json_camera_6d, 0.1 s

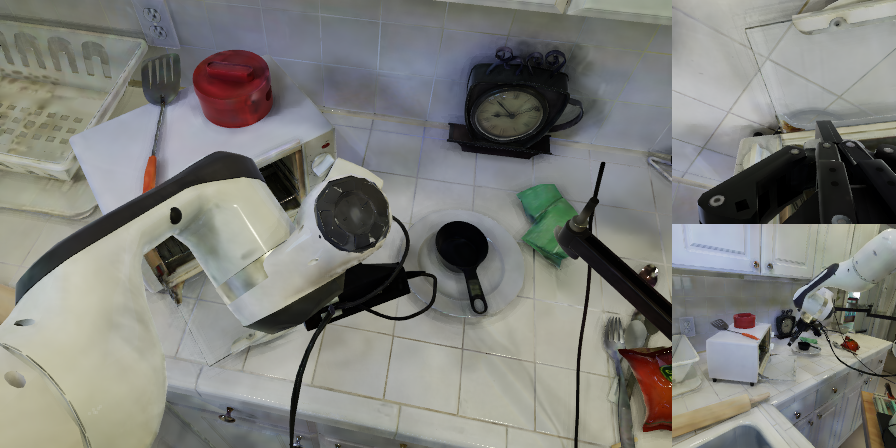R -35 33 780, -14 12 98, -93 32 -18, 0. Camera 792, -2 -56 -83
{"arm": {"position": [-0.035, 0.033, 0.780], "rotation": [0.334, 0.940, -0.070, -0.931, 0.318, -0.177], "gripper": 0.000}}

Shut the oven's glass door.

{"arm": {"position": [-0.008, 0.060, 0.791], "rotation": [0.385, 0.923, 0.017, -0.894, 0.378, -0.241], "gripper": 0.000}}
